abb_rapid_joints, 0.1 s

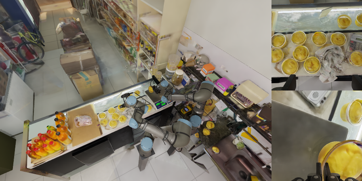R joints -55 -99 -115 -31 80 -80, 591 -117 176, 45 11 -89, 81 36 46, 7. L joints -46 -54 -111 -85 73 40, 373 364 425, 48 1 -88, 1 -100 -1, 88. Camera -321 567 1529, 58 -26 -77, -41 -91 0
T_ROB_R: MoveAbsJ [-55.2,-99.3,-115.3,-30.7,79.6,-80.3], vmax, fine, tool0;
T_ROB_R: g_MoveTo 6.8;
T_ROB_L: MoveAbsJ [-46.1,-53.8,-110.6,-84.5,72.7,39.6], vmax, fine, tool0;
T_ROB_L: g_MoveTo 87.6;

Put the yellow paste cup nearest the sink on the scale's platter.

T_ROB_R: MoveAbsJ [-55.2,-99.3,-115.3,-30.6,79.5,-80.2], vmax, fine, tool0;
T_ROB_R: g_MoveTo 6.4;
